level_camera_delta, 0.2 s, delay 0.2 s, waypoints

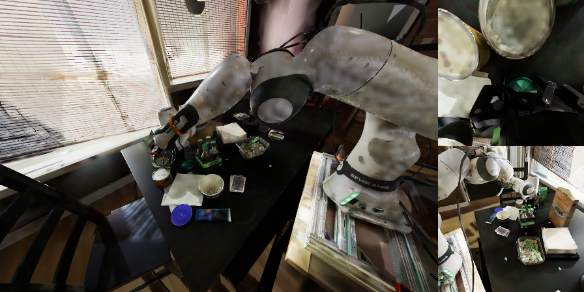R -242 538 546, 0 100 0, -6 1 100, 88. Camera 541, -2 59 80, 100 4 0

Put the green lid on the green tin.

R510498500500499500499
